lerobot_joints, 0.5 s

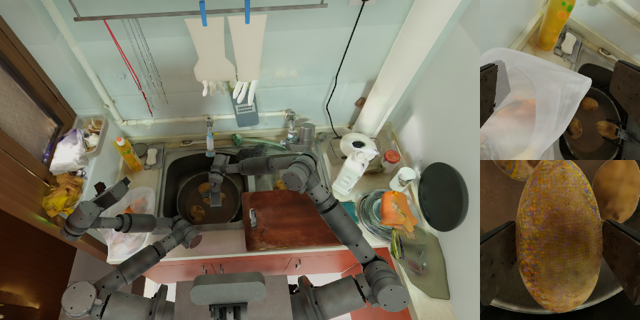R joints -136 -99 149 -69 145 45 -19, 460 87 -65, 19 13 -97, 98 4 19, 59. L joints -1 129 -119 -141 74 136 17, 393 410 224, 77 1 -64, 32 -87 38, 78. Camera -88 -35 1099, 54 -1 -84, -5 -100 -3
{"right_j1.pos": -135.8, "right_j2.pos": -99.3, "right_j3.pos": 148.5, "right_j4.pos": -69.0, "right_j5.pos": 144.6, "right_j6.pos": 45.5, "right_j7.pos": -18.5, "right_grip.pos": 76, "left_j1.pos": -0.5, "left_j2.pos": 128.9, "left_j3.pos": -118.7, "left_j4.pos": -140.9, "left_j5.pos": 74.4, "left_j6.pos": 136.3, "left_j7.pos": 17.0, "left_grip.pos": 100}

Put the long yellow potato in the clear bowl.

{"right_j1.pos": -122.9, "right_j2.pos": -85.3, "right_j3.pos": 148.0, "right_j4.pos": -80.9, "right_j5.pos": 149.9, "right_j6.pos": 52.2, "right_j7.pos": -14.1, "right_grip.pos": 24, "left_j1.pos": -0.5, "left_j2.pos": 128.9, "left_j3.pos": -118.7, "left_j4.pos": -140.9, "left_j5.pos": 74.4, "left_j6.pos": 136.3, "left_j7.pos": 17.0, "left_grip.pos": 100}
